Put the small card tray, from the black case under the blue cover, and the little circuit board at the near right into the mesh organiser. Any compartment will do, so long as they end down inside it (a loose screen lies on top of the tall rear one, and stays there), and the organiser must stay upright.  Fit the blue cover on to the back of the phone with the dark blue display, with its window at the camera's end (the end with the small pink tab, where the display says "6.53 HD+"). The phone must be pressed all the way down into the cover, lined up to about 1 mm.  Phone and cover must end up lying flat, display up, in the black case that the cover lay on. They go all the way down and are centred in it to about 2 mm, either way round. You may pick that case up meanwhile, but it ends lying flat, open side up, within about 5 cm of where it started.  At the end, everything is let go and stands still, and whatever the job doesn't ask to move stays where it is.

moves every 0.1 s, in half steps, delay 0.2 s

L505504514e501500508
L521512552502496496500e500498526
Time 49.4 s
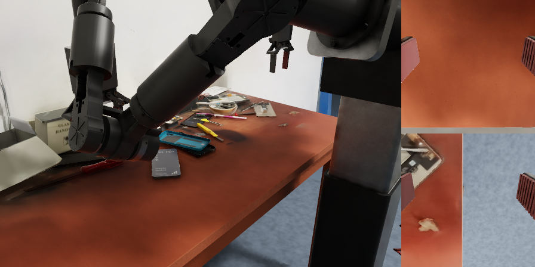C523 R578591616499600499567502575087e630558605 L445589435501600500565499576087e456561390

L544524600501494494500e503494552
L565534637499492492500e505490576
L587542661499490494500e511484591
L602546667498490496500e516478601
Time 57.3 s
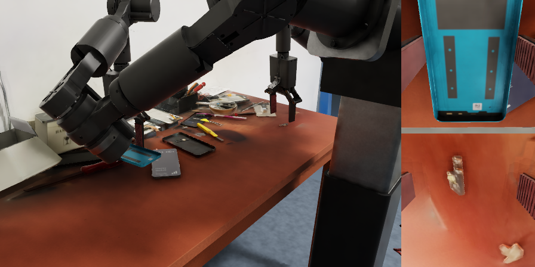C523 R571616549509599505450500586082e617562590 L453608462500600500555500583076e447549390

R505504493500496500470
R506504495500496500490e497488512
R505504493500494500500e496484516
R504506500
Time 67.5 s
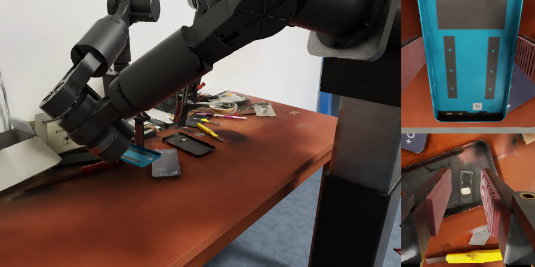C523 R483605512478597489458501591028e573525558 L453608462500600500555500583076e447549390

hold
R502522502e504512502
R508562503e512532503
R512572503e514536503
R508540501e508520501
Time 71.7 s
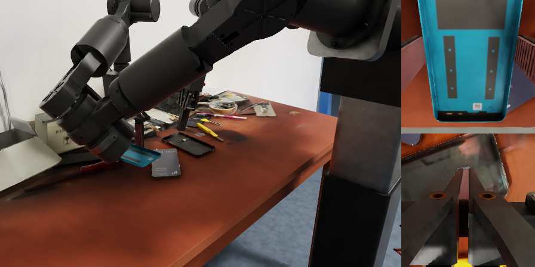C523 R484610511478597489458500591000e574528559 L453608462500600500555500583076e447549390

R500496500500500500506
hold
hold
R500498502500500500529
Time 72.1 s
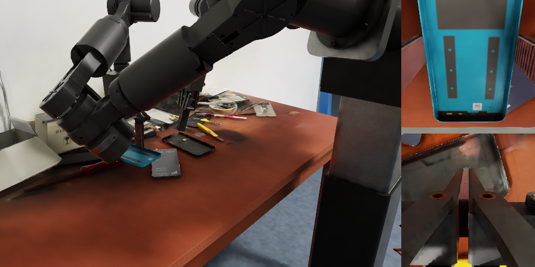C523 R484610511478597489458500591000e574528559 L453608462500600500555500583076e447549390

R500498502500500500529
R500500500500500500523
R500500500500500500505
hold
hold
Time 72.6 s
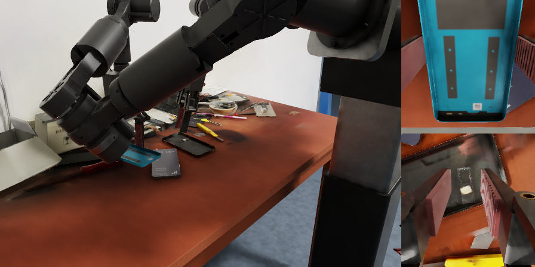C523 R484610512478597489458500591028e574528560 L453608462500600500555500583076e447549390

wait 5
R500506500500494500500e500502498
R502522500500482500500e502506500
R506532499500474500500e504508500
R506528501500480498500e502508500
R502514504500494498500e500502498
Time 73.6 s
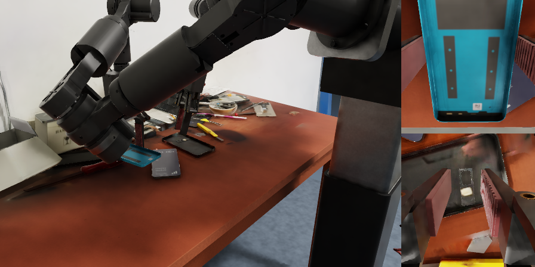C523 R484611511479597487449500586028e575528560 L453608462500600500555500583076e447549390

R500504500
hold
hold
hold
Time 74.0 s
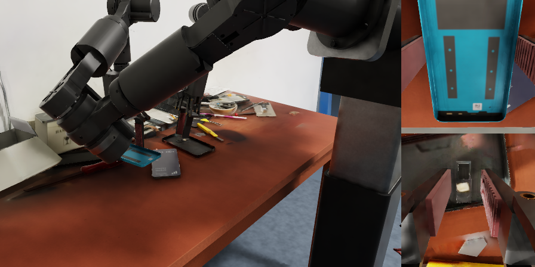C523 R485615512480597487444500583028e575529560 L453608462500600500555500583076e447549390

hold
R500504500
R500508498
R500508498
R500504500
R500504500
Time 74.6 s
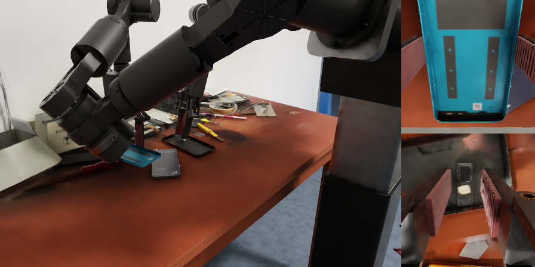C523 R484615512480597486444500583028e575529559 L453608462500600500555500583076e447549390

R500506500
R500506498
R500506498
R500506500
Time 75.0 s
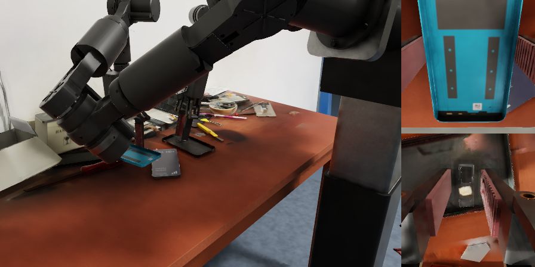C523 R484616511480597486444501583028e575529559 L453608462500600500555500583076e447549390

R500504502
R500504502
R500506500
R500506500
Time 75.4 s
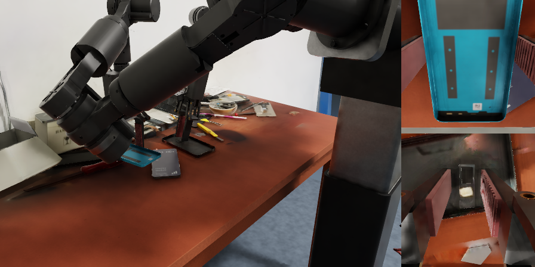C523 R484617511480597486444501583028e575530559 L453608462500600500555500583076e447549390

R502506500
R500504500
R500506502
R500506500
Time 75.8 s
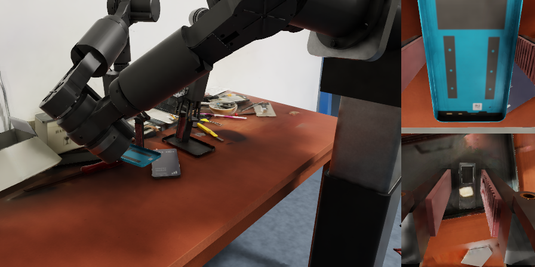C523 R485618511480597486444501583028e575530559 L453608462500600500555500583076e447549390

R500504500
hold
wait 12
R500502502500500500481
R500502502500500500481
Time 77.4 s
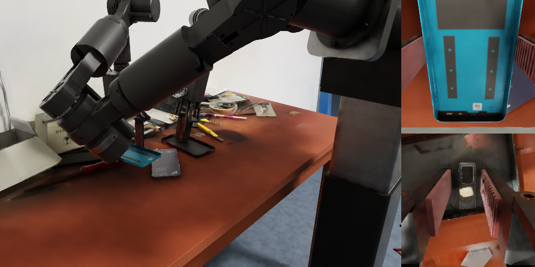C523 R484618511480597486444501583028e575530558 L453608462500600500555500583076e447549390

R502502502500500500488
R504504504
hold
hold
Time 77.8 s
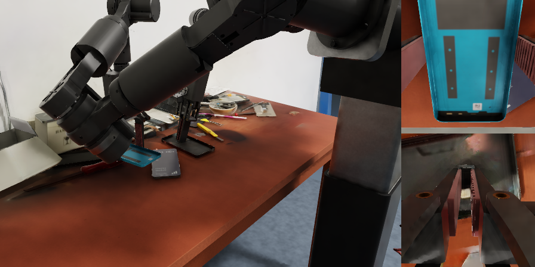C523 R484618510479597485444501583009e575531559 L453608462500600500555500583076e447549390

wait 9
R500498500
R500494500
R500492500
R498492500
R498492500
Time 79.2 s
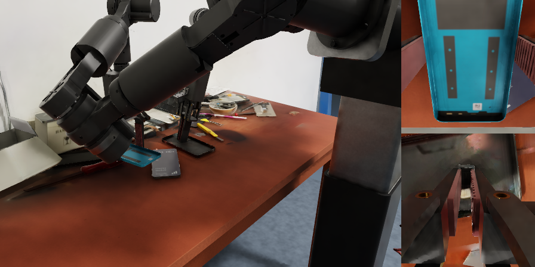C523 R485618511480597486444501583009e575531559 L453608462500600500555500583076e447549390

R498490498
R498480498
R498472500
R496480500
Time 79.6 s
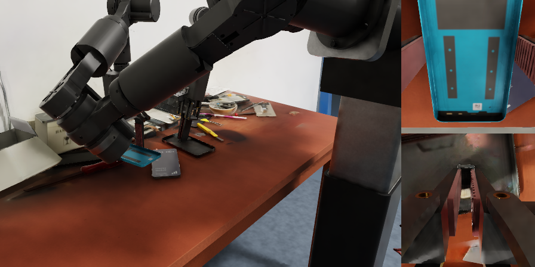C523 R485617511481597486444501583009e575530559 L453608462500600500555500583076e447549390

R496480498
R498474498
R498470500
R498470500
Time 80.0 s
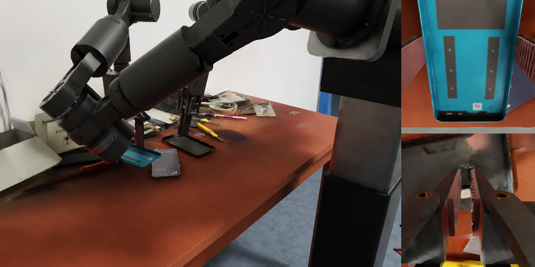C523 R485613511481597486444501583009e575528560 L453608462500600500555500583076e447549390

R496468498
R498480498
R498492500
hold
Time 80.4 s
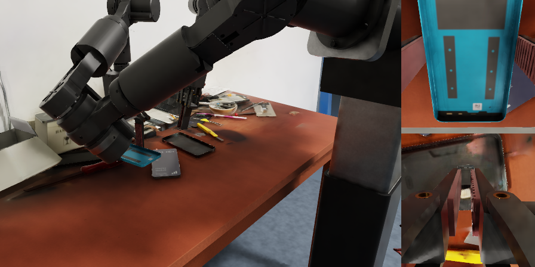C523 R485607511480597486444500583009e574526560 L453608462500600500555500583076e447549390

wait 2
R492498505500502502500e500500498
R482498518502514504500e500502496
R467498537503530506500e499504494
R453494557503540508500e499508494
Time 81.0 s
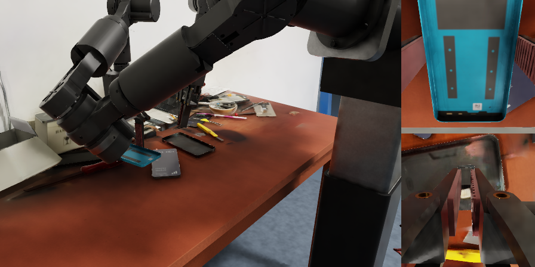C523 R484606512479597487446500584009e574526560 L453608462500600500555500583076e447549390

R445494577503550510500e501510492
R442494592501558512500e501512492
R446494606501564512500e501512492
R453494615501566512500e501512490
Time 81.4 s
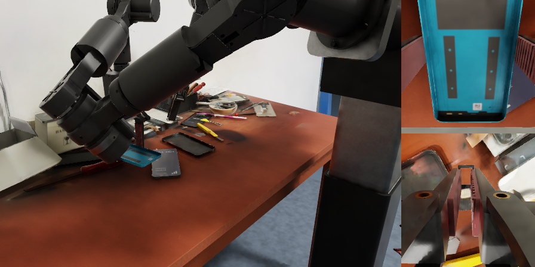C523 R474605526471596498478496598009e574528560 L453608462500600500555500583076e447549390

R463496620501566514500e501514492
R473498621501564514500e504514496
R483498616501558514500e502512496
R492500605501552512500e504512496
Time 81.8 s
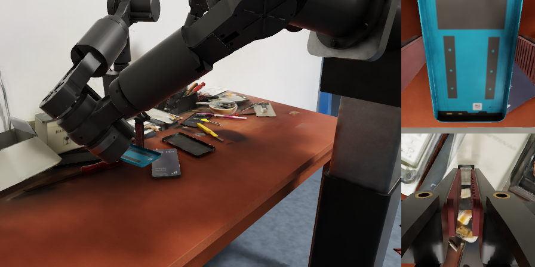C523 R465604551464592515529496596009e574530558 L453608462500600500555500583076e447549390

R498502587501544510500e502508496
R502500564501532508500e502506498
R501500536502516504500e502506500
R499502514502506502500e500502498
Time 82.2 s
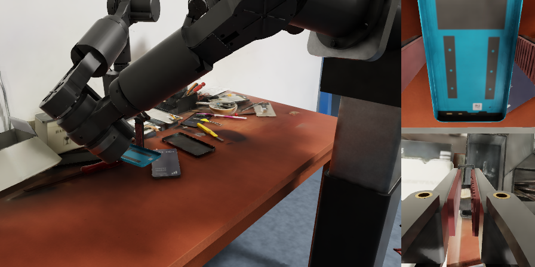C523 R463604572465589529562499579009e575532557 L453608462500600500555500583076e447549390

R498500502
hold
hold
hold
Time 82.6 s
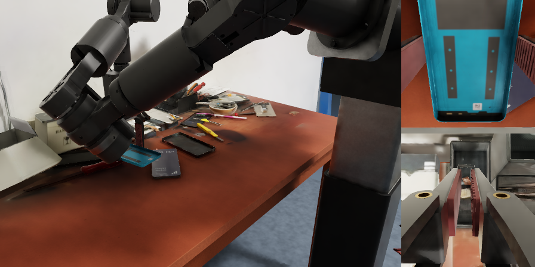C523 R464604575465588531566500575009e575533557 L453608462500600500555500583076e447549390

R500510500
R500522502
R500528504
R500520504
R500520502
R500522504
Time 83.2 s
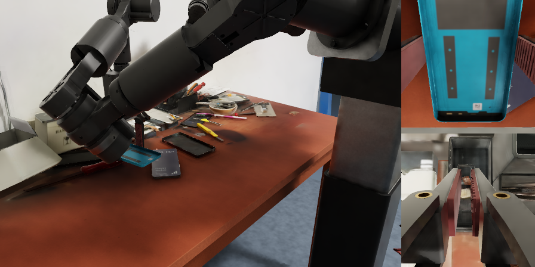C523 R463608576465588531566500575009e575534557 L453608462500600500555500583076e447549390

R502524504
R500520504500502500500
R500510500
hold
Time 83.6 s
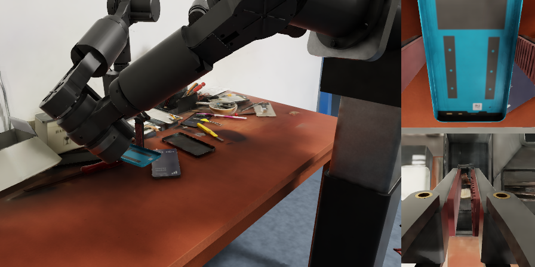C523 R464612577465588531566500575009e576535557 L453608462500600500555500583076e447549390

R500500500500500500511
R500500500500500500511
R500498500500500500509
hold
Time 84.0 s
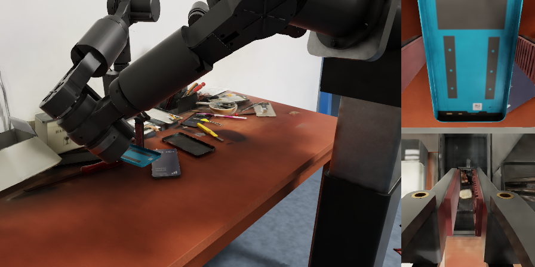C523 R464614577466588532567499574014e576535556 L453608462500600500555500583076e447549390

hold
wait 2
R500488496
R499478494
R497480494
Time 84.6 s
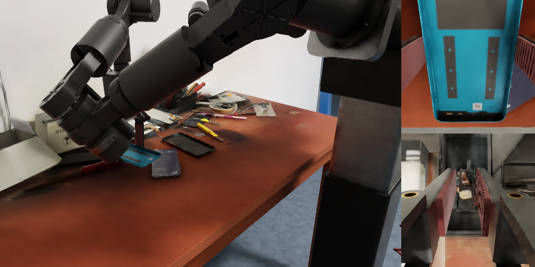C523 R464613577465588532567499574019e576534556 L453608462500600500555500583076e447549390

R497480494e497486510
R497474492e495484511
R497472490
R497472490
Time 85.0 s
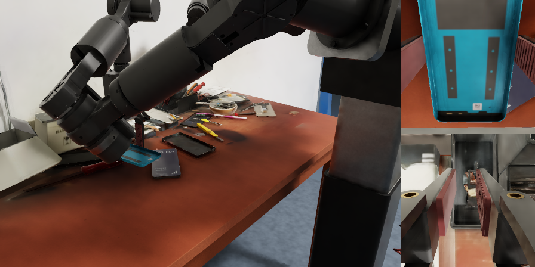C523 R463609574465588531567500575019e575533556 L453608462500600500555500583076e447549390

R497480492
R498492496
hold
hold
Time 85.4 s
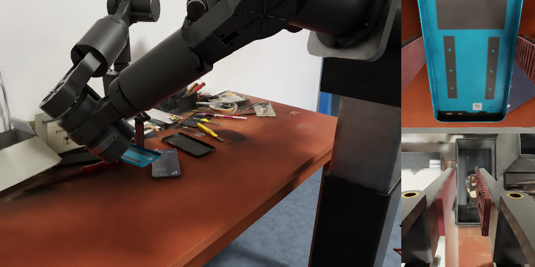C523 R463604574465588532567500575019e574530556 L453608462500600500555500583076e447549390

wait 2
R502500496e502506502
R507500487500496498500e506514499
R516498478500494498500e510526497
R523498468500492498500e515538493
R530494461500490496500e519544488
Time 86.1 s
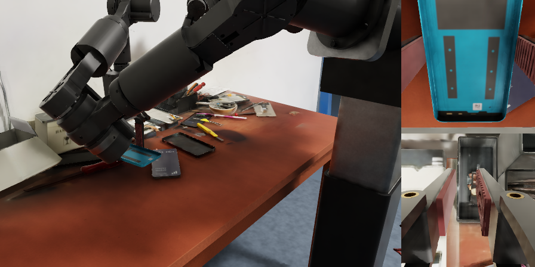C523 R464603572465588531565499576019e575532556 L453608462500600500555500583076e447549390

R543492462498490496500e523550484
R551488465498492496500e528556481
R562486474498494496500e530556479
R570484479e536558477
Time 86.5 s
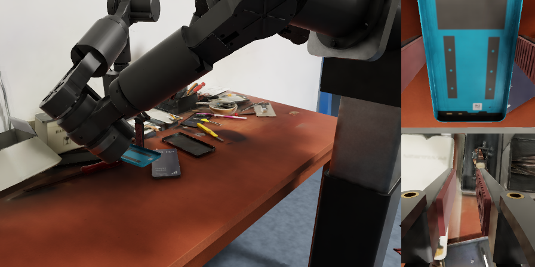C523 R471602564466590528560498580019e579541554 L453608462500600500555500583076e447549390

R581486490496500496500e540558474
R590482498496502496500e540554472
R597486505496506496500e542552474
R599490509494506497500e542548474
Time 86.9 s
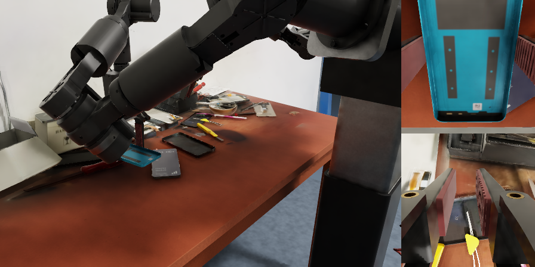C523 R487598561467591526557497582019e586553549 L453608462500600500555500583076e447549390

R600492513494508497500e542542474
R598494513494510497500e538536476
R589496510494510497500e534530479
R575500509496510496500e529524483
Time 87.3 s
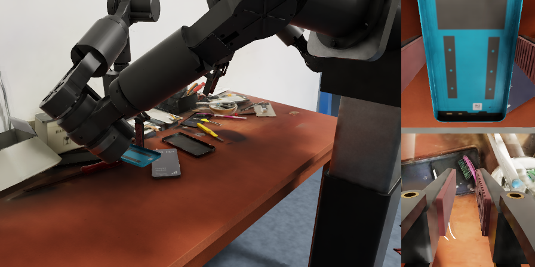C523 R508595563471593524561499579019e594562544 L453608462500600500555500583076e447549390

R555500507498508498500e521518488
R532500503e513510491
R512500501e506504495
hold
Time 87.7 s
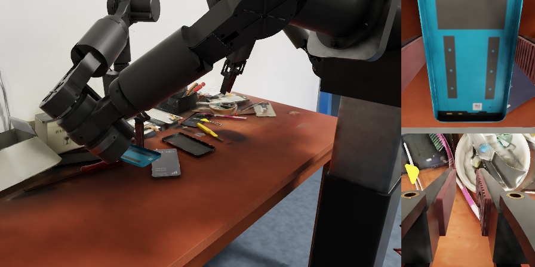C523 R521595565474594523565499576019e599567540 L453608462500600500555500583076e447549390

hold
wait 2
L514506517e503504516
L548520564498506502500e514508567
L585528619496514504500e530506628
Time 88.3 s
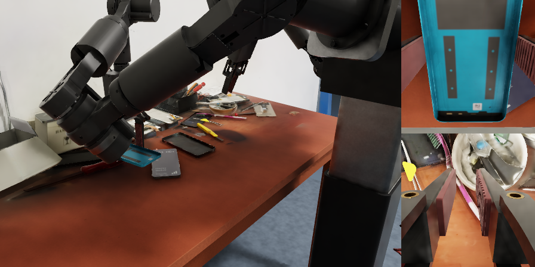C523 R522595565474594523566500575019e600567540 L453609462500600499555500583076e448549393

L609522650497520510500e548494666
L613510654500524518500e562480671
L597494632502522522500e564470645
L562490585502514518500e547474596
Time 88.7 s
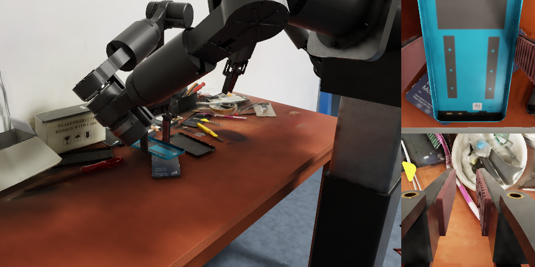C523 R522595565474594523566500575019e600567540 L470614486494600497563506577076e454549415

L525492536501506508500e520486540
L505498510
hold
hold
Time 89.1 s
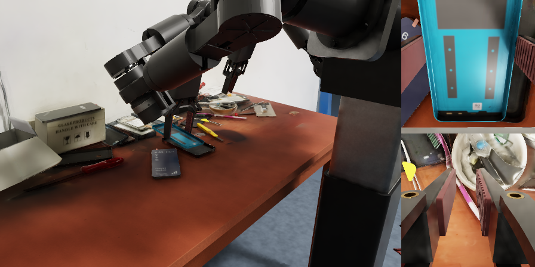C523 R522595565474594523566500576019e600567540 L481612501484599499569511572076e462545433

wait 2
L510504503
L519510508
L517508506
L517508508500502500500
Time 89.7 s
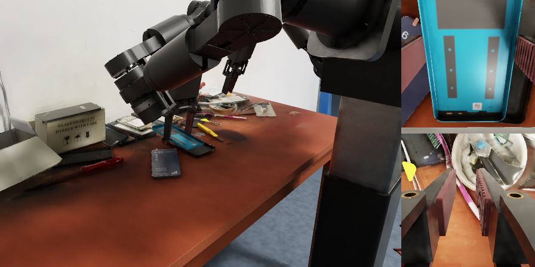C523 R522595565474594523566500576019e600567540 L482613501484599499568512572076e462545433

L521512510
L517508506
L510508503
L508512503
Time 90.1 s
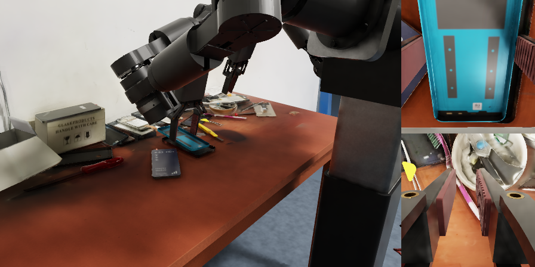C523 R522595565474594523566500576019e600567540 L486615503484599499569512572076e465546435

L508512501
L506508499
L508504497
L510500497
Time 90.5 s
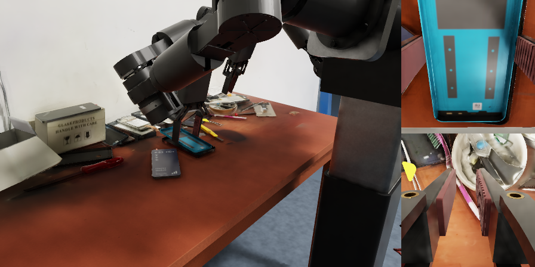C523 R522595565474594523566500576019e600567540 L487617503484599499569512572076e466546436

L510500497
L512500497
L508504499502502496500
L504508500501502490500
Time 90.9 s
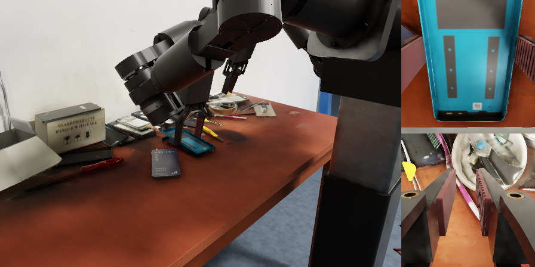C523 R522595565474594523566500576019e600567540 L489617503484599499569511572076e466547436

L504508500501500488500
L502506500501500490500
L502508500501500490500
L502508498501500490500
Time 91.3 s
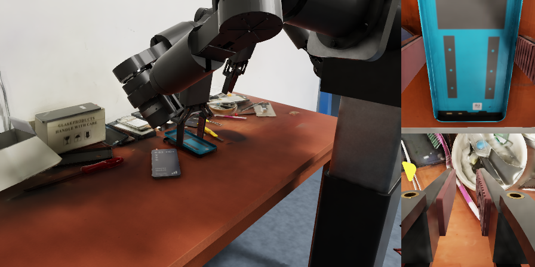C523 R522595565474594523566500576019e600567540 L491618503490600500570507571076e465548434

L502508498501500490500
L504506500501500488500
L502504500499500494500
hold
